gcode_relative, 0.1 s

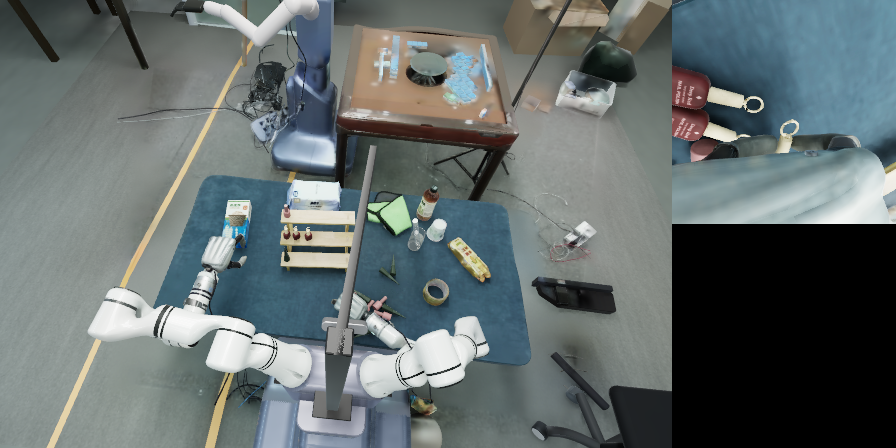R 279 -13 39, 32 18 -93, 34 89 29, 12, tips -2 103 115, -12 120 140, -19 82 91, -37 86 78, -52 84 64. L 325 333 304, 47 -39 -79, 88 23 41, 26, tips -30 93 117, -27 116 153, -7 83 92, 3 93 75, 22 92 73. Camera -185 -1 1327, 54 4 -84, 10 -99 2

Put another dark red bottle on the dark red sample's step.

T1 G91 G1 X16.8 Y4.1 Z11.5 A4.8 B6.7 C0.2 S0.0
T2 G91 G1 X0.0 Y0.0 Z0.0 A0.0 B0.0 C0.0 S31.1
